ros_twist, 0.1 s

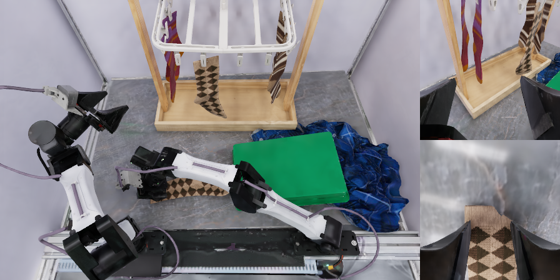R 174 262 22, -15 50 -85, 96 26 -2, 49. L 312 318 374, 78 -61 13, -62 -79 3, 84. Camera -172 9 960, 51 5 -86, 1 -100 -5

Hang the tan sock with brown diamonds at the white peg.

right_twist: {linear: {x: -0.001, y: -0.002, z: -0.015}, angular: {x: -0.05, y: 0.01, z: -0.02}}
right_gripper: {position: 0.048}
left_twist: {linear: {x: 0.000, y: 0.000, z: 0.000}, angular: {x: 0.00, y: 0.00, z: 0.00}}
left_gripper: {position: 0.084}
